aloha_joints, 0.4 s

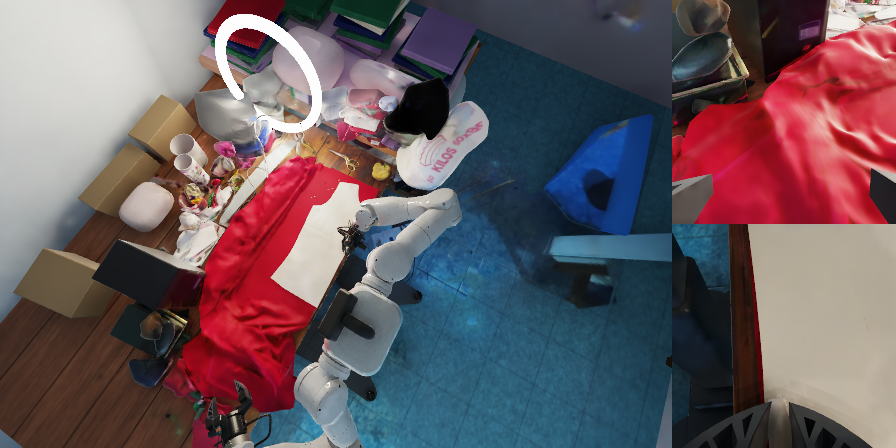R joints 7 21 -54 -120 13 -5 44, 157 -255 14, 6 61 -79, 99 -10 0, 10. L joints 130 -63 -166 -129 -15 50 -81, 259 411 272, 75 -30 -59, -37 -93 0, 90. Camera 88 -23 1310, 13 -24 -96, -87 -50 1
[2.273, -1.107, -2.893, -2.255, -0.261, 0.872, -1.415, 1.00, 0.120, 0.370, -0.950, -2.090, 0.230, -0.089, 0.773, 0.11]

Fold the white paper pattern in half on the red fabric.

[2.273, -1.107, -2.893, -2.255, -0.261, 0.872, -1.415, 1.00, 0.107, 0.412, -0.891, -2.121, 0.233, -0.074, 0.827, 0.00]
